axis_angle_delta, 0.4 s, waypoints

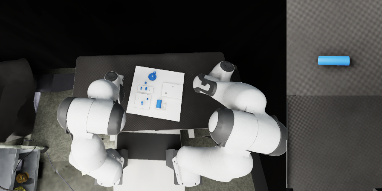R 449 -384 160, 0 0 -100, -18 -98 0, 76. L 436 204 75, 0 0 -100, 99 -17 0, 72. Camera 48 29 1173, 32 0 -95, 0 -100 0

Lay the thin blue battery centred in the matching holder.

right position: 0.0 0.0 0.0; rotation: -0.54 0.64 0.55 0.7; gripper: 7.7
left position: 0.0 2.2 0.0; rotation: -0.24 -0.04 -0.97 0.5; gripper: 7.1
